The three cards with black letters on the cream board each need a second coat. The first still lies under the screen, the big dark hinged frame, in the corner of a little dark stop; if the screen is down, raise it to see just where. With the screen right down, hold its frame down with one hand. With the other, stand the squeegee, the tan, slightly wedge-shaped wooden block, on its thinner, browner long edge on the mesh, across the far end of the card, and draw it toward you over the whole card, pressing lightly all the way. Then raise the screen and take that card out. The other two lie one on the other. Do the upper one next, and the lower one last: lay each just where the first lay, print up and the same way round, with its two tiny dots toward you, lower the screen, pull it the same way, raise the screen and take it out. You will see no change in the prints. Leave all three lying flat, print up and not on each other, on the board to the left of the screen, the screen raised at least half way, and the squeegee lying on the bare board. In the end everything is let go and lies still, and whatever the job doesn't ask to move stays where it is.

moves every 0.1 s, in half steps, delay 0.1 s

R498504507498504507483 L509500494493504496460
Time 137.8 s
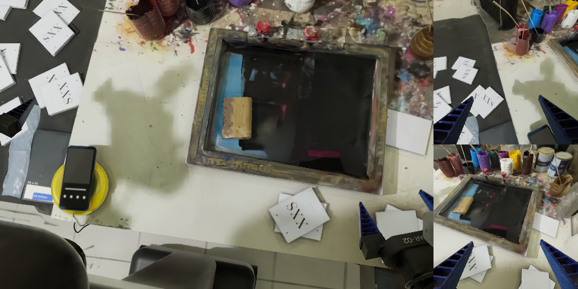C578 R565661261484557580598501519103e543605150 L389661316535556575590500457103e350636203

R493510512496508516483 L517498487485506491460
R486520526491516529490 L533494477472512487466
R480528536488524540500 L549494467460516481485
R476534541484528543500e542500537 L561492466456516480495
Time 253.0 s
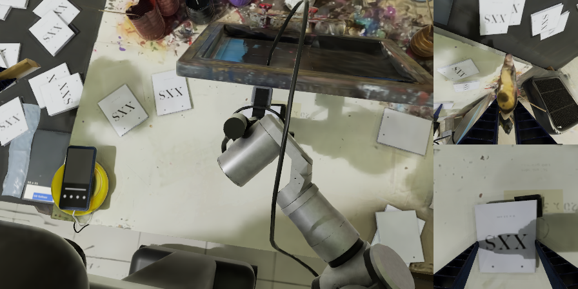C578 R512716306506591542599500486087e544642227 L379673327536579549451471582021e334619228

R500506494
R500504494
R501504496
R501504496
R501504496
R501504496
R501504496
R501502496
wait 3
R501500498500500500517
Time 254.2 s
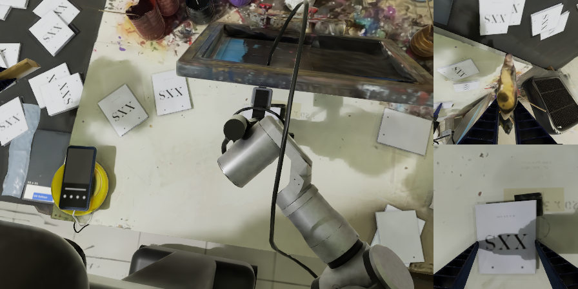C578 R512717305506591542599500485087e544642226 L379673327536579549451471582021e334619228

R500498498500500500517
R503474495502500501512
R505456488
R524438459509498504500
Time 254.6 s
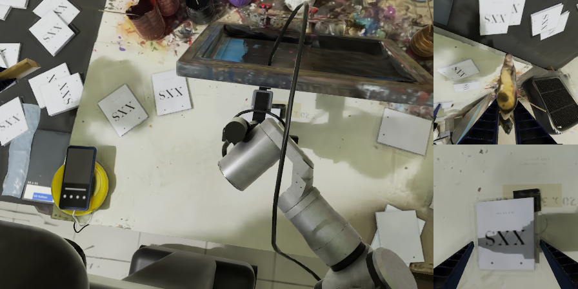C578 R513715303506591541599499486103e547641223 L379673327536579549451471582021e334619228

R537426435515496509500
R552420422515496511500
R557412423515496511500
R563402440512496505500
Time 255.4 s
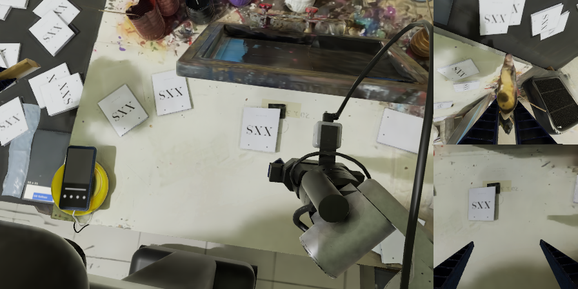C578 R535680280497588547599509491103e572603197 L379673327536579549451471582021e334619228

R561374544493504489500
R561372552495504489500
R562372554498504490500
R567380561500506494500
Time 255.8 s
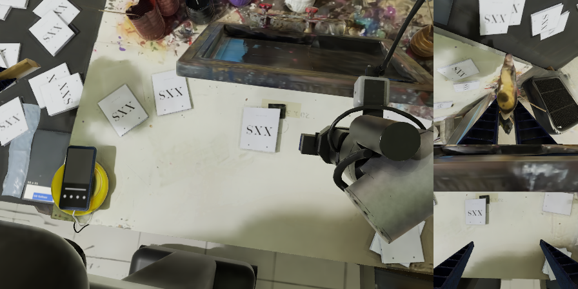C578 R547655287502592540599502488103e575584205 L379673327536579549451471582021e334619228

R571392566501506496500
R580424578
R581452591500504500500
R580502587491506504500
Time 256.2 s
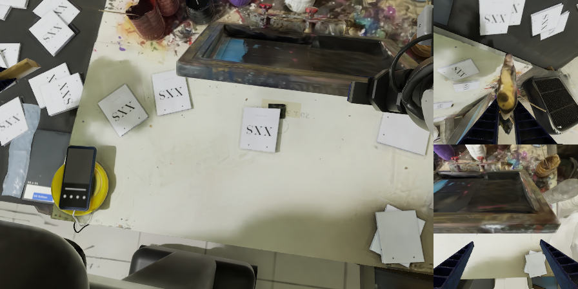C578 R563637300507592538599499486103e573581216 L379673327536579549451471582021e334619228

R578534585487504505500
R569570561483502504500
R562586540481502505500
R542584512485504504500
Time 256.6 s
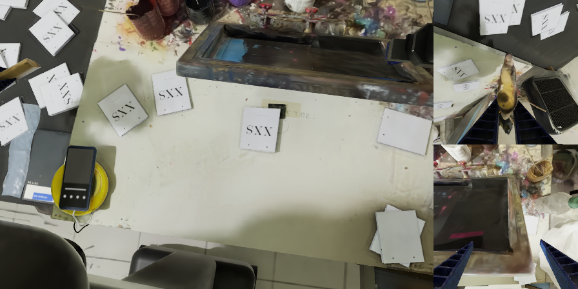C578 R579648315505596528599499486103e568591236 L379673327536579549451471582021e334619228

R523572494492504502500
R510546491
R502528491
R498506500
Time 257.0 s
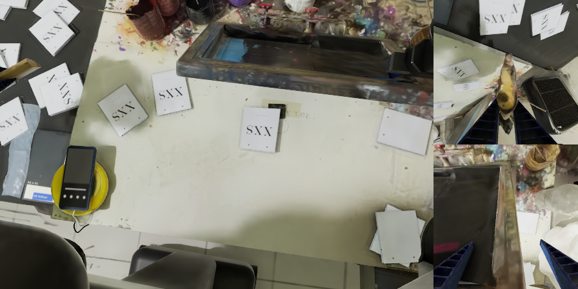C578 R583661314504598521599500485103e565596241 L379673327536579549451471582021e334619228

hold
R500494506
R500496506
R500496506
R501496504
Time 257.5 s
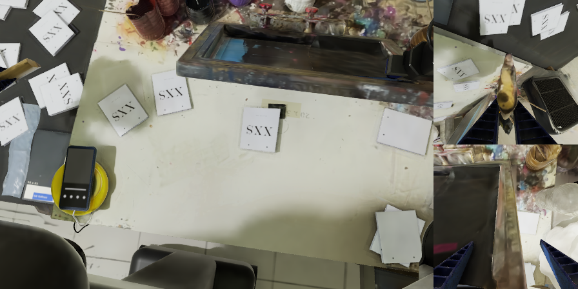C578 R583661313504598521599500485103e566597240 L379673327536579549451471582021e334619228

hold
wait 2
R500498502500500500460
R500498502500500500460
R500500500500500500460
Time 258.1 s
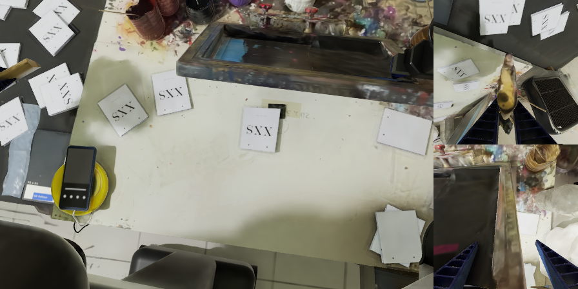C578 R583661314504597522599500484080e566596240 L379673327536579549451471582021e334619228

R500502498500500500471
R499510488500500500483 L521502501500504500490
R497516480502500500494 L544504501498508500490
R494536462508500500500 L587504500493516498490
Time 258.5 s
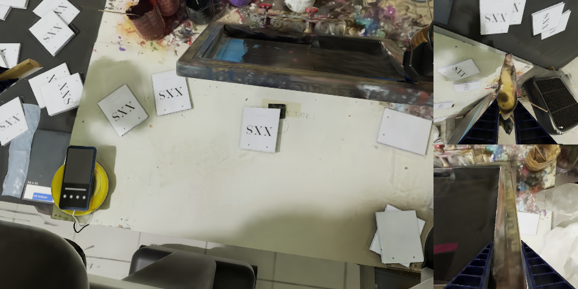C578 R583662313504597523599500484042e567597237 L382673327537579548452471583021e335619230

R491550449512500499500 L615504499491520498490
R490572430514498497500 L634504499493522498490
R487574433517498496500 L640504497493524498490
R486582431518498497500 L642508497493524498490
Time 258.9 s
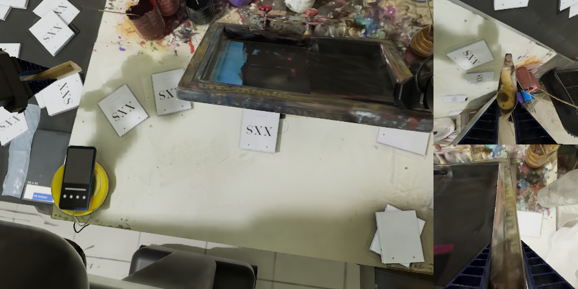C578 R582671304506593535599500484041e573598220 L405675327544581538463477590021e339623242

R486584439520498497500 L640510497496522499490
R489590441520500497500 L639512493496522501490e576546571
R488592445520500497500 L639512493498522500490e587544564
R489594451520500499500 L639514493500520498490
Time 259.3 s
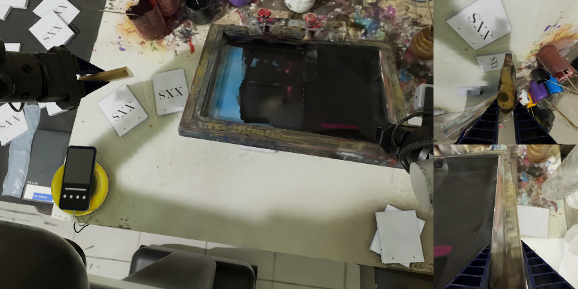C578 R581687295509585551599499484041e574598202 L434678326549582528478481596021e353631258

R489594457520500499500 L636516492502520500490
R493592465514502498500 L636520490502520501490
R494590470506502500500 L634520490504520501490
R497572480e484544500 L633524488506518500490
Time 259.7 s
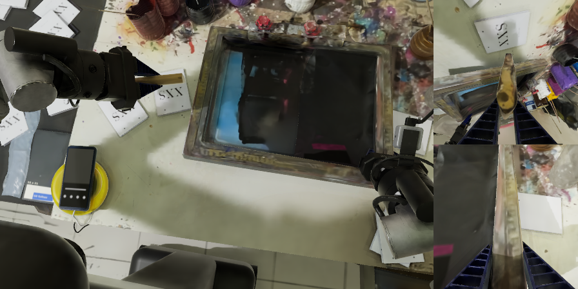C578 R579705289510577563599499485041e570610193 L462681324553582522492479597021e372637268

R498558486494500501500 L633526488506518500490e608520518
R500536494 L632532484508520498490e610516509
R501524496 L628536485508518498490
R499514496 L622546485508516500490
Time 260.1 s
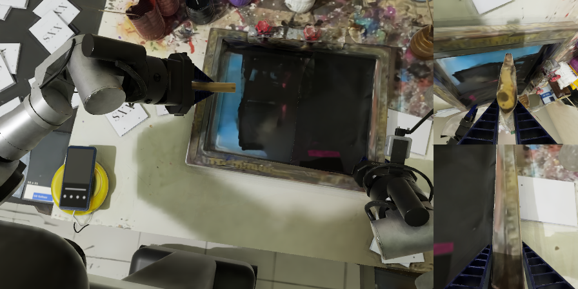C578 R579715287510578562599500485041e568615194 L490687321557580519505474596021e394640272

R499508496 L620550486510516498490
R499506496 L592556489508512498490
R499504496 L564558494504508499490
R499504494 L531544498e533482508
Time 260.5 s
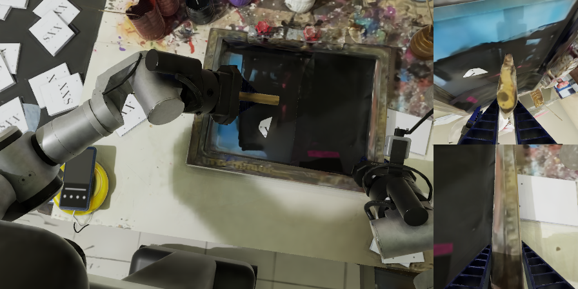C578 R579716287510578562599500485041e568616194 L513697319561578518514468593021e411639271

R499504494 L508530500e510484514
R499504496 L496516507
R499504496 L497506505
R499502496
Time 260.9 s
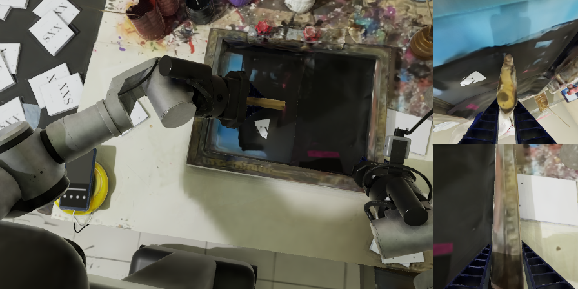C578 R579716287510578562599500485041e568616194 L515703318561578517515468593021e415636272

R499502496
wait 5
R500502498498500500493 L500508500
R500502498498500500493 L500514500
R500502500498500500495 L501518498
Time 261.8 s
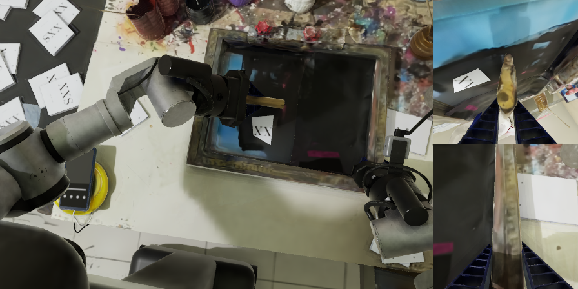C578 R579716287509578561599500485039e568616194 L515703319561578517515467593021e416636273

R500502500500500500495 L501520496
R500502500500500500495 L501516496e501490510
R500502500500500500505 L501512496e497488513
L497506505
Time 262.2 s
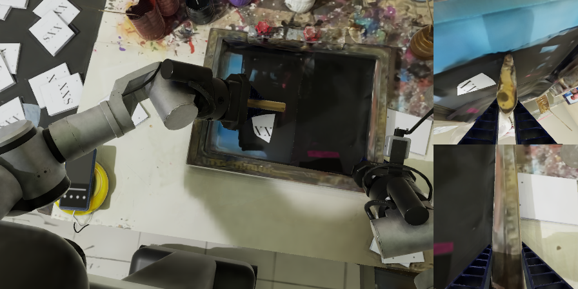C578 R579716287509579561599500485039e568616195 L516706318561577517515468593021e417635273

L496506501
L496506499
L496506499
L496506499
L496506499
L495504497
L495504497
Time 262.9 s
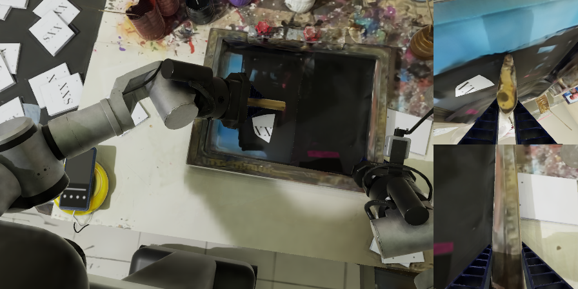C578 R579716287509579561599500485039e568616195 L516706319561577517515467593021e417635274

L496504499
L498504499
L498504499
L498504499
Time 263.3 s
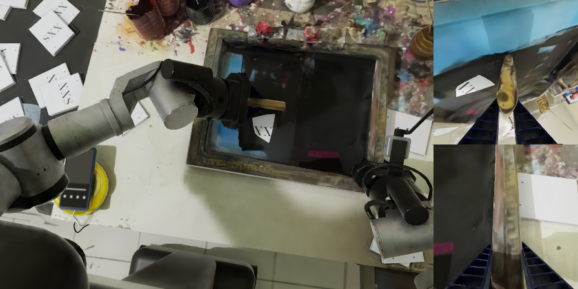C578 R579716287509579561599500485039e568616195 L516706319561577517515467593021e416635274

L498504499
L497504497
L497504495
L495504489
L496504483497500503490
L496504478e488494509
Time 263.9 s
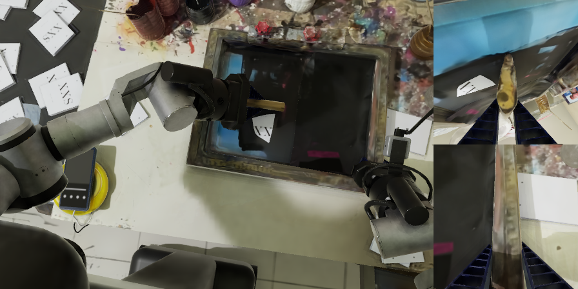C578 R579716287509579561599500485039e568616195 L516706318561577518515467593021e416635274

L496504476e485494512
L494504477499502502490
L496504476496502501490
L496504476494502501490
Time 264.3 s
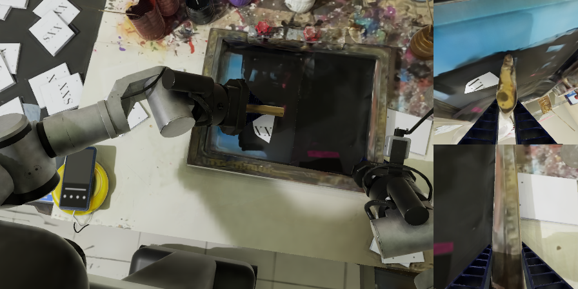C578 R579716287509579561599500485039e568616195 L515706314560578516515469594021e413634275

L496504476
L496504476496500501490
L496504476e487496507
L495504474494500501490e488492509
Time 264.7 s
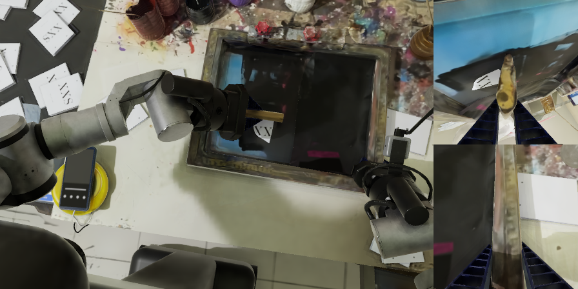C578 R579716287509579561599500485039e568616195 L515706311560578515515471595021e412635275

L494504477
L494504477
L496504476496502501490
L495504474
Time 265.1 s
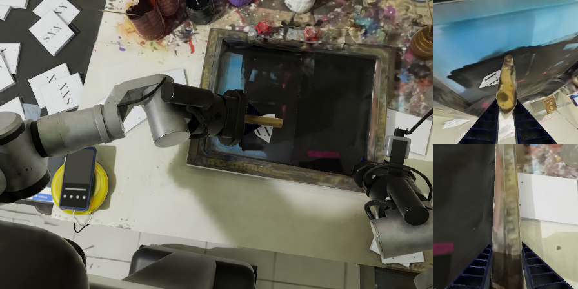C578 R579716287509579561599500485039e568616195 L514706308560579513515473595021e410635276

L495504474
L495504474496500501490
L495504474e493494506
L494504477496500501490e494492508
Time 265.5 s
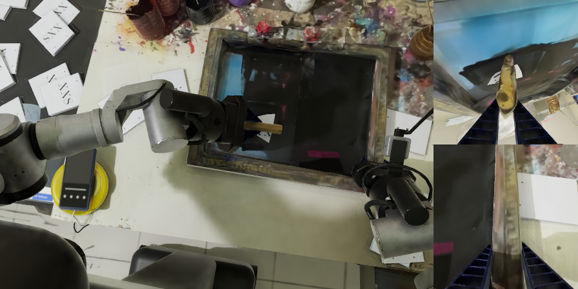C578 R579716287509579561599500485039e568616195 L513706304560579512515475596021e408635276

L494504477497502503490
L496504476
L496504476497502503490
L494504475
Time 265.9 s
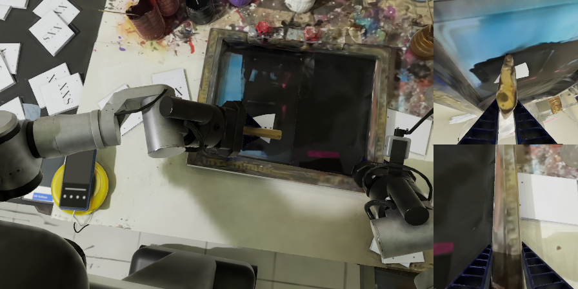C578 R579716287509579561599500485039e568616195 L513706300559580510515476596021e407635276

L494504475
L495504474496500501490
L495504474
L494504477496502501490
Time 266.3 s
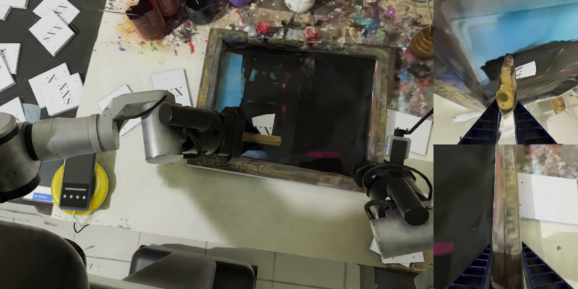C578 R579716287509579561599500485039e568616195 L512706297559580509515478596021e406635276

L494504475494502501490
L494504475
L495504474
L495504474496500501490e495496503
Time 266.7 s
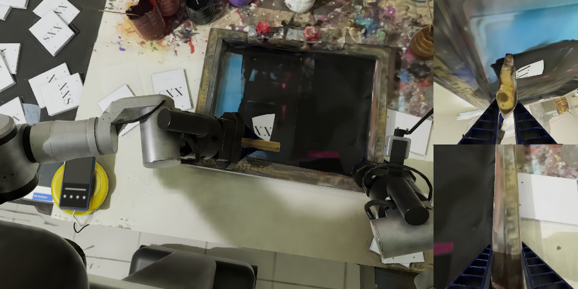C578 R579716287509579561599500485039e568616195 L512706293559580507516480597021e404636276

L494504475e495494505
L494504477497502503490
L494504477
L494504477
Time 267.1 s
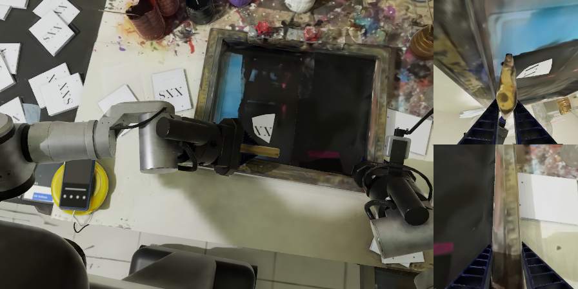C578 R579716287509579561599500485039e568616195 L511706290559581506515482597021e403636276

L494504477496500501490
L495504481
L496504485
L495504489
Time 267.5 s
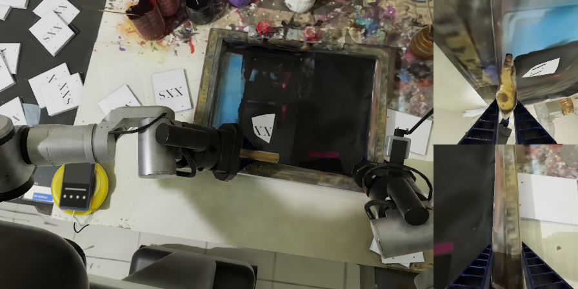C578 R579716287509579561599500485039e568616195 L511706287559581505515483597021e403636275

L496506491
L497506495
L497504495
L497504495
L497504495
L497504495
L497504495
L497504495
L497504495
L497504495
L497504495
L497504495
L497492495
R500500500 L497480497
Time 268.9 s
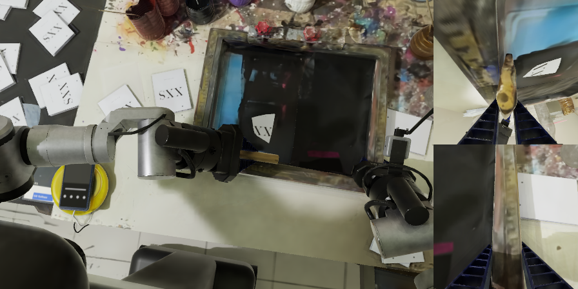C578 R579716287509579561599500485039e568616195 L510706286558581505515483597021e402636276

L497452497505504497490
L503426495510508491490
L492418484520520482490
L478422471529530476490
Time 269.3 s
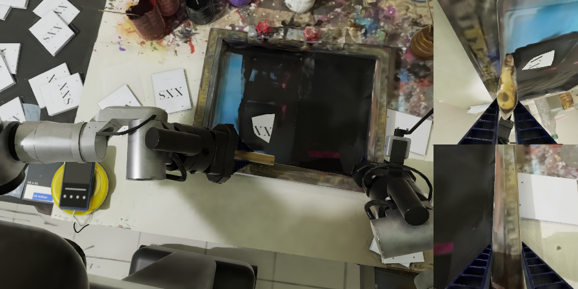C578 R579716287509579561599500485039e568616195 L508698285560580507519478596021e397635277

L460448442530540474490
L453464423532546471490e400506472
L443486414530546472490e402502463
R500498500 L442496410528546472490
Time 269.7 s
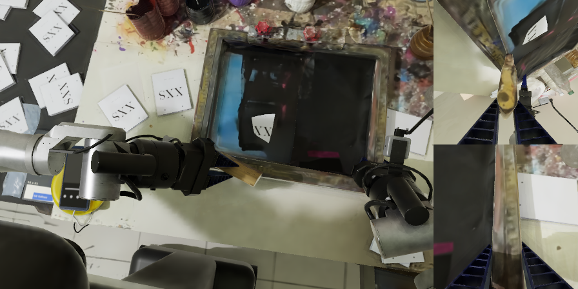C578 R579716287509579561599500485039e568616195 L498690274575566504539451578021e379633275

R500484502502500500500 L438514419531548476490
R500472502506500499500 L436526430531548477490
R500450508502500500500 L440546458528546482490
R502434514 L446560481528546487490
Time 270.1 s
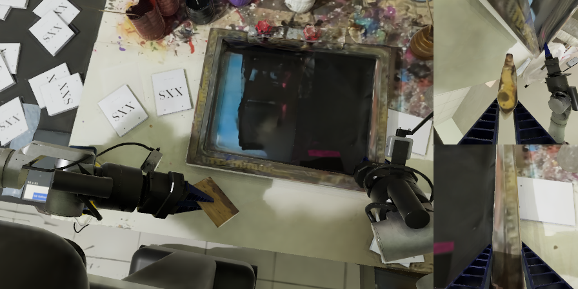C578 R579712287510578562599500485039e569613194 L484695258584553489552429549021e367628274

R504422522492500500500 L461564502522534490490
R503416526484500502500 L479560505515522494490
R505414534482498503500 L495540503507512496490
R506414538482498501500 L505522503
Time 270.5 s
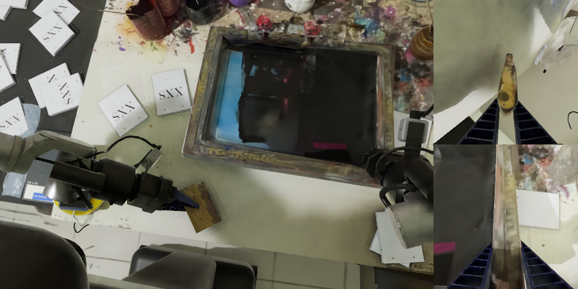C578 R579698289508584554599501484039e573601199 L476709257583552478556422527021e374624280

R505416544480498501500 L511506501
R506416548480498503500 L508496498
R508416554482498503500 L505494497
R509418558484500502500 L505494497
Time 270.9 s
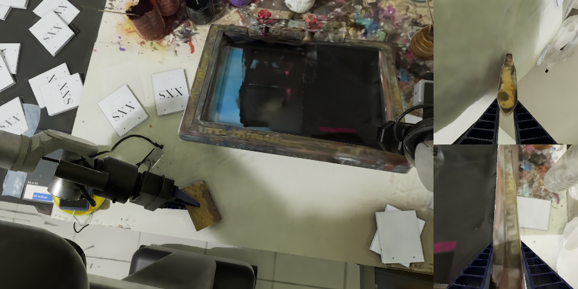C578 R580684295506593537599500485039e574595210 L476712257583551477556421526021e376625280

R508418564486500502500 L505494497
R509420568488500503500 L506494499
R510424572490500502500 L506494499e492506492
R511428574492500502500 L506494499e492508492
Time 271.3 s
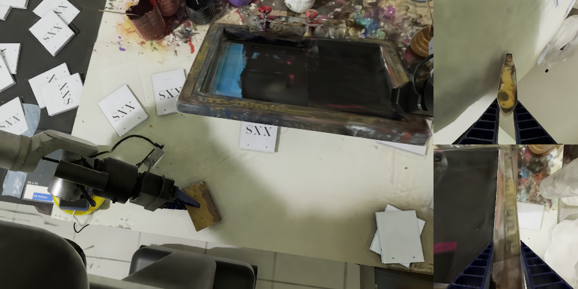C578 R582671304504597523599500485039e571597227 L476712257583551477556421526021e376625280

R508442564498502500500 L503496505
R507456550500502500500 L502496501
R503474528
R501482518
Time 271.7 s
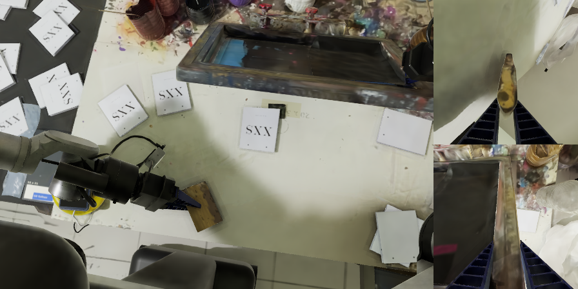C578 R583662313503598518599499485039e564596242 L477711257583551477555421526021e375626279

R501488510
R501490510
R500490508
R500490508
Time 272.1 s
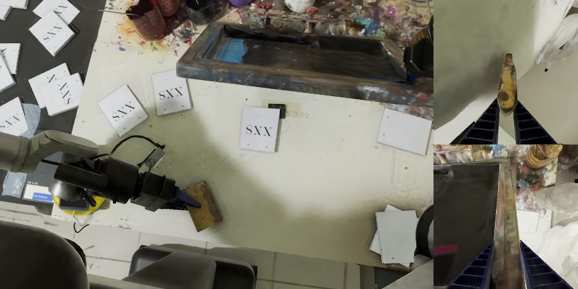C578 R583662314503598518599500485039e564595244 L477711257583551477555421526021e375626279

R500490508
R500492506
R499494504
R499496502
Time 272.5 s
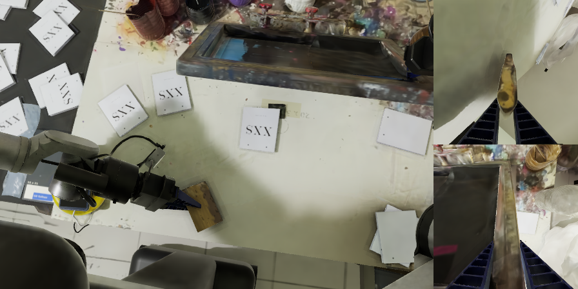C578 R584661315503598519599499485039e564595244 L477711257583551477555421526021e375626279

R498496500
hold
hold
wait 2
R498494500500500502540 L500500500500500500516
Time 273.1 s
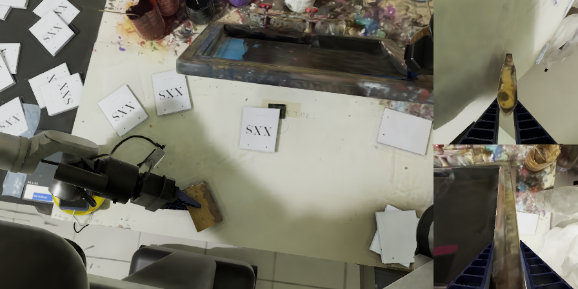C578 R584661315504598520599499485039e564595244 L477711257583551477555421526021e375626279

R499492502500500502540 L500500500500500500516
R496476507500500500540 L498500500500500500513
R490458511502502500533 L496502499
R470430504510502498520 L488500495
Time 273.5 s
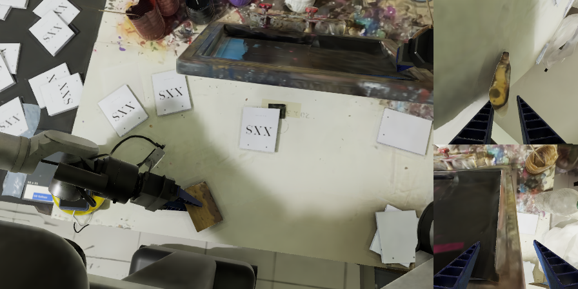C578 R583656316503598521599500485089e564593243 L477711257583551477555421526036e375626279

R452414492516502498508 L483500490
R434422468516498498500 L474500486
R422434448515496496500e539454409 L469500483
R417466428513494495500e532446399 L460488481
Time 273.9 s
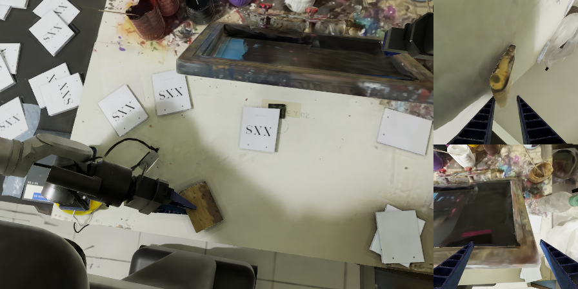C578 R572637313504594533598502482103e569586233 L473711255583551477555421526036e371625278

R416496416509494494500 L457476476e447484481
R416542416503494497500 L454456489500494502500e432468476
R419566426503494497500 L455436503501486504500
R428598436504492499500 L455426534501478504500
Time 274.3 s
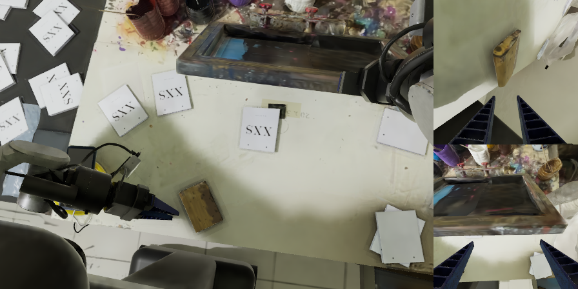C578 R555637299506591541599500484103e573575214 L463705253583552480556421527036e359620273

R434610451506492500500 L453426558501472504500
R440626458509492504500 L437442576502472501500
R438628468514488507500 L423456580502474500500
R436632469517490508500 L408472584501474498500
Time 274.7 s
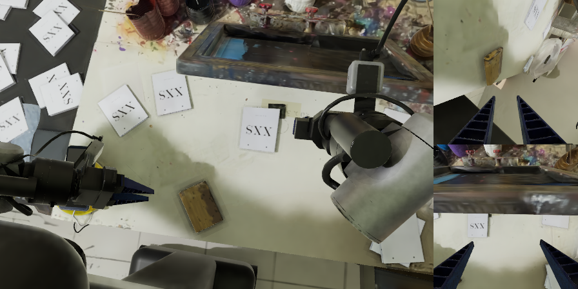C578 R543658293504586551599501490103e573575208 L451691266584554497551422536036e345607266

R435630473520492507500 L403476581501476496500
R429628481521496503500 L397486582501478498500
R425628490519500501500e469700467 L395486583502480500500
R424622511513506501500e440696484 L393488581500482500500
